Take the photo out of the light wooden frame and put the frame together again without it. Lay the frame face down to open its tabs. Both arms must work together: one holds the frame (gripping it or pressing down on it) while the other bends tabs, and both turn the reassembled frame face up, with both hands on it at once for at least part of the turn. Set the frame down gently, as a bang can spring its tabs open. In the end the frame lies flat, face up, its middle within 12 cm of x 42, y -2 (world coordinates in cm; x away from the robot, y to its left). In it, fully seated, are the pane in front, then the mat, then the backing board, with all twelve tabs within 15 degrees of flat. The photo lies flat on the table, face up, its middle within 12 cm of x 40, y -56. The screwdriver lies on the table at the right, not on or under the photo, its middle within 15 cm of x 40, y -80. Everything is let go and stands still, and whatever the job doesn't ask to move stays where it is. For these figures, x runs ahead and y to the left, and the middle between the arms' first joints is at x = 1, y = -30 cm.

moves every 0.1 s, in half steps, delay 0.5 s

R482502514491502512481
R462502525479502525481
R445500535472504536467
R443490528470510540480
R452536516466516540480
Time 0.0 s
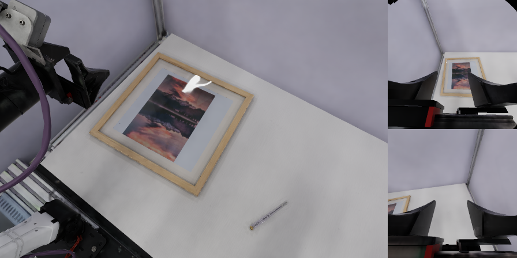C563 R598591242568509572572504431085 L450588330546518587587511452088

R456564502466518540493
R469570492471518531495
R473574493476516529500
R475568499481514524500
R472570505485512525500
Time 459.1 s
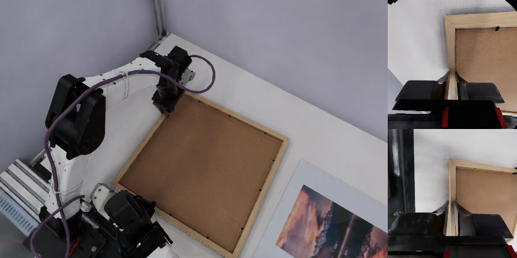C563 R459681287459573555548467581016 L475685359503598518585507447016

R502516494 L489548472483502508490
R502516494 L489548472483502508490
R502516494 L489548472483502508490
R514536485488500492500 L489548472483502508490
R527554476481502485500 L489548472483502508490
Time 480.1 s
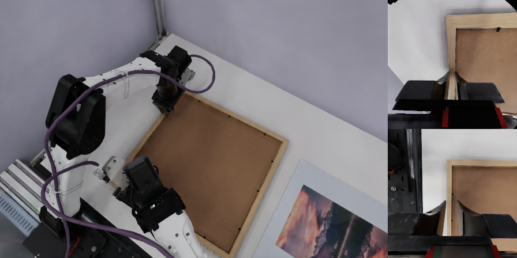C563 R461674290447579532551500586031 L475685359502598519585509447016

R489462532540504498500 L491548473484500506490
R494466529535504499500 L491548473484500506490
R490468522531502500500 L489548472483500508490
R485466517531502500500 L491548473483500508490
R483460516526502503500 L491548473484500506490
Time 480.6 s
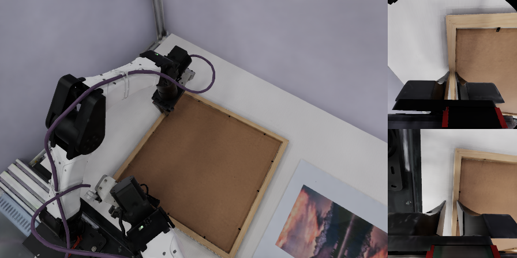C563 R460680284457581540548483586031 L475685359502598519585509447016

R486458515522502504500 L491548473484500506490
R486454515517500505500 L489548472483500508490
R486456513515500506500 L491548473483500508490
R489456511515500506500 L491548473484500506490
R489456511515500506500 L489548472483500508490
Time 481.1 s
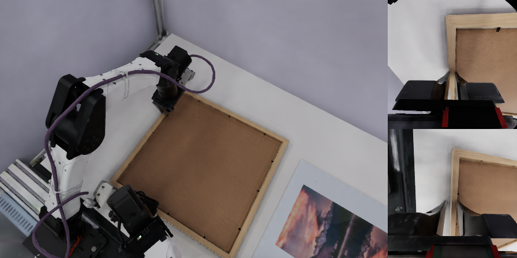C563 R460683285461578549548471583031 L475685359502598519585509447016

R489460511513500506500 L489548472484500506490
R494470509509500505500 L491548473484500506490
R498488506 L489548472483500508490
L491548473484500506490
R502508499 L491548473484500506490
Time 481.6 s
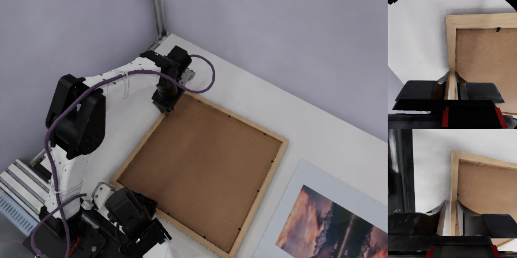C563 R460681286460576551548469582031 L475685359502598519585509447016

R502508499 L489548472483500508490
R502510499 L491548473483500508490
R502508499 L491548473484500506490
R502508499 L489548472484500506490
R502508499 L489548472483500508490
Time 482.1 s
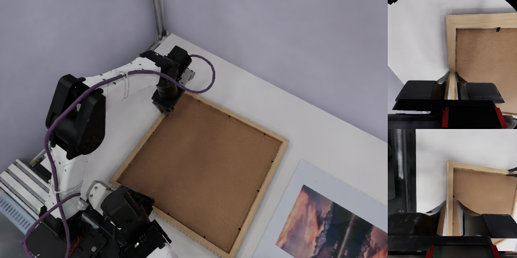C563 R458676287458572555548466581031 L475685359502598519585509447016

R502508499 L491548473484500506490
R502508499 L491548473484500506490
R502508499 L489548472483500508490
R502508499 L491548473483500508490
R502508499 L491548473484500506490
R502508499 L489548472484500506490
R502508499 L489548472484500506490
R501508498 L491548473483500508490
R501506498 L491548473484500506490
R501506498 L491548473484500506490
R491508502498502499485 L491548473484500506490
R489508501498502499485 L491548473483500508490
R491508504498502499489 L491548473484500506490
R491502504 L491548473484500506490
R488492505 L491548473484500506490
R488488507 L491548473483500508490
R488488507 L491548473483500508490
R488490505 L491548473483500508490
R491492504 L489548472484500506490
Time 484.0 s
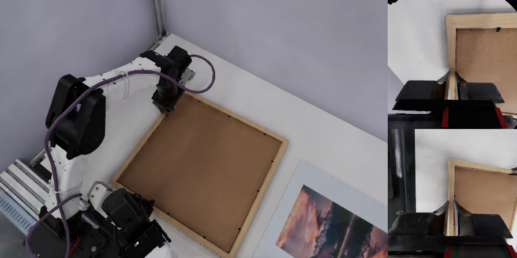C563 R459678287459574554548467581016 L475685359502598519585509448016

R494498500 L489548472483500508490
L488548474484500506490
L491548473483500508490
L489548472484500506490
L491548473484500506490
